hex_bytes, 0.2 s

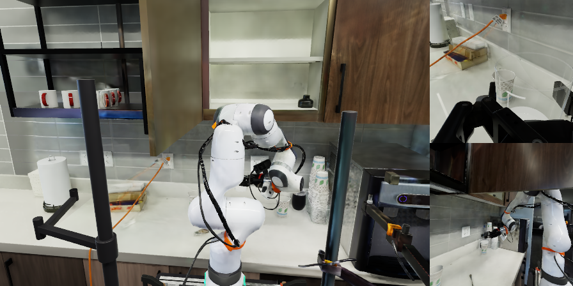R 128 537 1275, -77 18 61, 63 3 78, 70. Camera 827, 0 26 97, 100 0 0

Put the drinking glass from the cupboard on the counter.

54684582E8438007F6A8C
